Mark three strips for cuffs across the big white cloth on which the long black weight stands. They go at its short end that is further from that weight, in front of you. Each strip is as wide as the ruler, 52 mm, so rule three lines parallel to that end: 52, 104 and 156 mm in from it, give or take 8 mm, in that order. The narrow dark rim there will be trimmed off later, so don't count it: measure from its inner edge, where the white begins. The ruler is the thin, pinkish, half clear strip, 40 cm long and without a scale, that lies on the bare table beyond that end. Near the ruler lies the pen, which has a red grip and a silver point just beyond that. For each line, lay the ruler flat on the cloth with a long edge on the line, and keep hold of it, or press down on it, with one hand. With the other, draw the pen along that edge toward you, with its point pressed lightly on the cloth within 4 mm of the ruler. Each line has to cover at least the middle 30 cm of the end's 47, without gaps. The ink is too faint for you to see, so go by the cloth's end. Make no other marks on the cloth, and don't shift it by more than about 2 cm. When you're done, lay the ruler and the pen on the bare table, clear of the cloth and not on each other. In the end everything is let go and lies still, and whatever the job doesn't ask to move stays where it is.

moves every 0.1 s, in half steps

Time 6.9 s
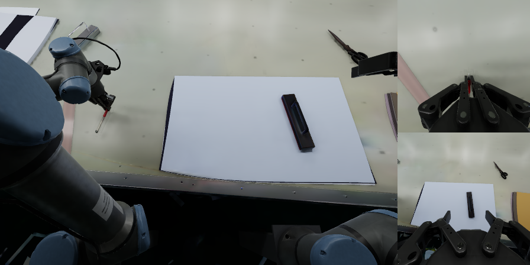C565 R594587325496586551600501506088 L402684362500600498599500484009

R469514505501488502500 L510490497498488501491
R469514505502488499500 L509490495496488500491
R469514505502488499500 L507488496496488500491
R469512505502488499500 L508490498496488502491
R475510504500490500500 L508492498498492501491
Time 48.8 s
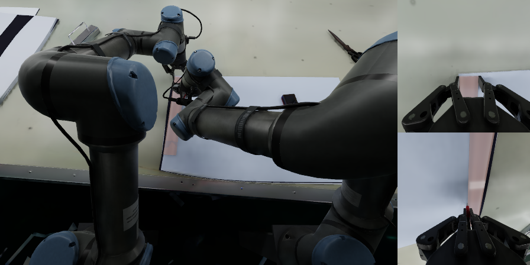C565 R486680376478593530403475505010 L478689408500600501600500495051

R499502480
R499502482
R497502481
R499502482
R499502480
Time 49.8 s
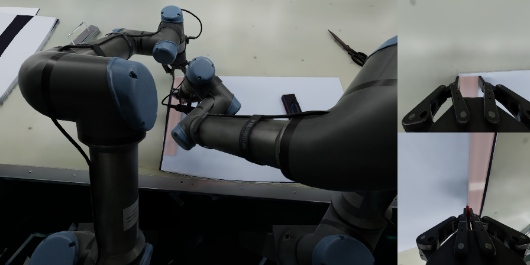C565 R485680369478593530403475505010 L478689408500600501600500495051

R498502483
R499502480
R499502480
R499500482
R499500482
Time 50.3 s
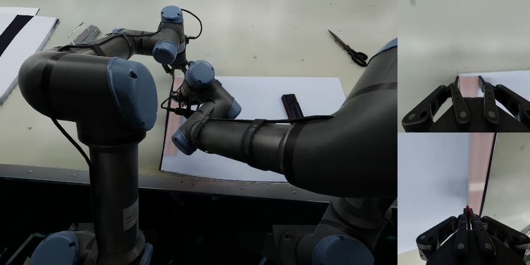C565 R485680366478593530403475505010 L478689408500600501600500495051

R499502482
R498502483
R498502483
R499500482
R499500482
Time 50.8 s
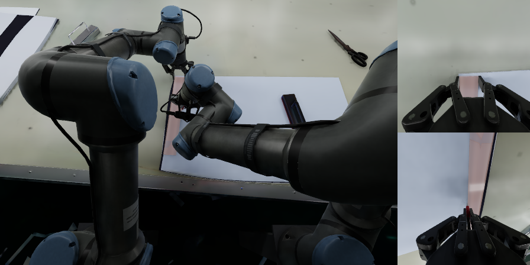C565 R485680363478593530403475505010 L478689408500600501600500495051

R499500482
R498500483
R498500488
R499500489
R499500489
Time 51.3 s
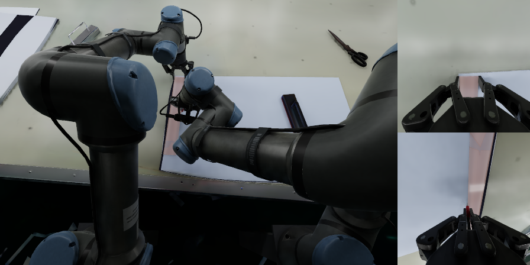C565 R485680360478593530403475505010 L478689408500600501600500495051

R501500488
R499500489
R499502489
R499502489
R500500491
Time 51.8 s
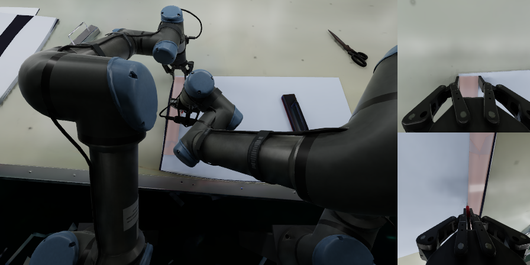C565 R485680358478593530403475505010 L478689408500600501600500495051

R500502491
R500502491
R500502491
R500500491
R500500491
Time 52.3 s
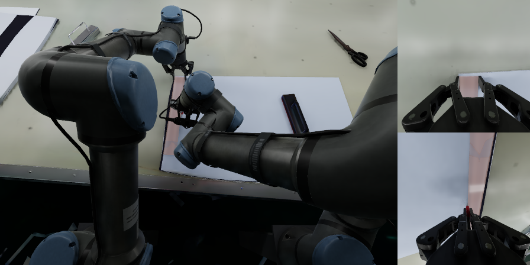C565 R485680357478593530403475505010 L478689408500600501600500495051

R499500494
R499500494
R499502494
R498502492
R498502492
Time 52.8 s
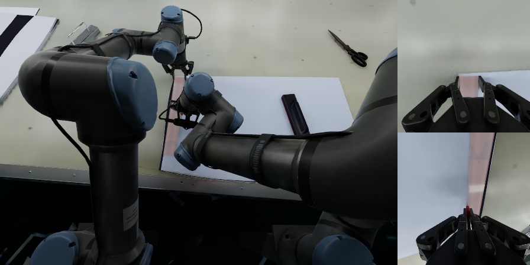C565 R484680356478593530403475505010 L478689408500600501600500495051

R500502491
R500500491
R501500493
R500502496
hold
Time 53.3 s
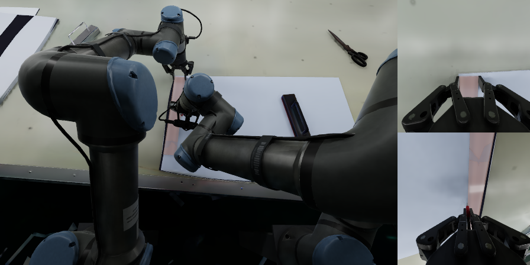C565 R484680355478593530403475505010 L478689408500600501600500495051

hold
R500500500
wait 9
R499500498
R501500497
R500500496
R501500493
R501500488
R500500487
R500500487
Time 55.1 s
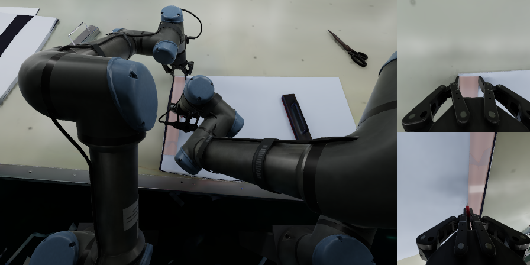C565 R484680353478593530403475505010 L478689408500600501600500495051

R500500487
R500500484
R499500482
R500500484
R499500485
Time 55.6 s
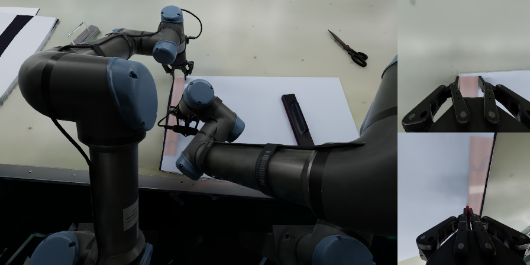C565 R484680350478593530403475505010 L478689408500600501600500495051

R499500485
R499500485
R500500484
R500500484
R500500484
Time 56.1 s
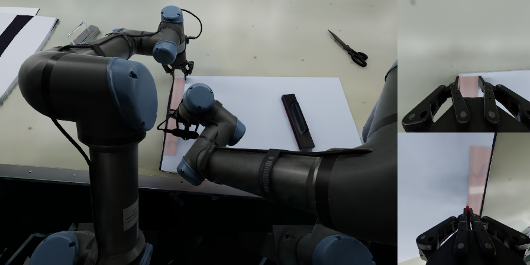C565 R484680346478593530403475505010 L478689408500600501600500495051

R499500485
R499500485
R498500483
R500500484
R500500484
